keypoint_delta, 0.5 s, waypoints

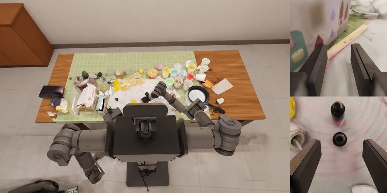R 0 1156 594, -18 92 34, 88 0 47, 36. L -342 1234 551, -49 37 79, 83 -7 55, 21. Camera 1255, -1 88 47, 100 2 0

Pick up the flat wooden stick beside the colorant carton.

R500500500496500498504500502 L498501505507499504499500500
